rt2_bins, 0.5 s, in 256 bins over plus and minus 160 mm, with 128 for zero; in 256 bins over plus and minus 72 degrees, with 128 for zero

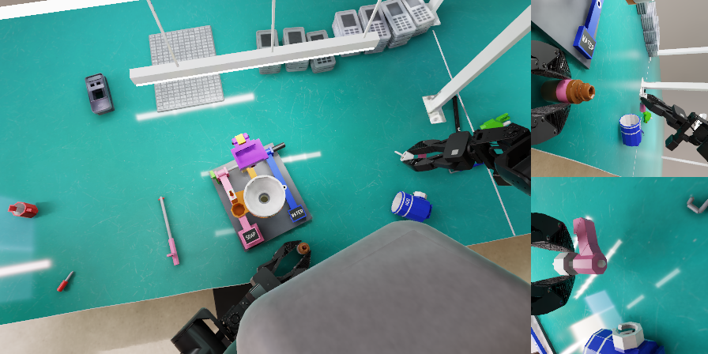R 363 -405 53, 28 49 -83, -77 63 11, 29. L 182 -56 23, 50 -83 -23, -85 -52 1, 29. Camera 168 51 861, 27 -6 -96, -21 -98 0

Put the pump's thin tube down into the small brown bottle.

0 128 128 128 128 128 128 255 128 128 147 128 128 128 255
